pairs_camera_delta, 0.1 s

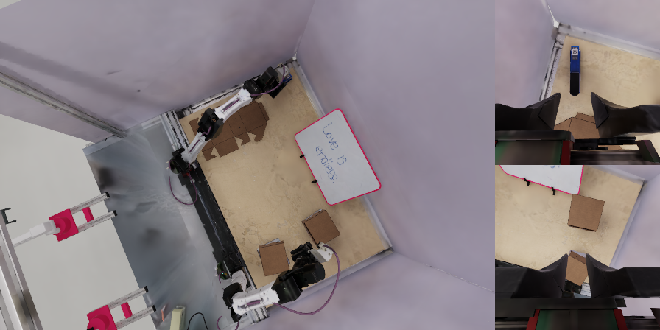R 238 348 1130, 47 -36 81, 67 74 -7, 39. L 137 -412 1429, 54 -40 74, 65 76 -6, 68. Camera 1490, 0 -9 -100

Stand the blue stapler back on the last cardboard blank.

R: rotation rx=+0.0 ry=+0.1 rz=+0.0 grip=+1 | L: position x=+10 y=-8 z=+19 rotation rx=-0.1 ry=-0.2 rz=+0.2
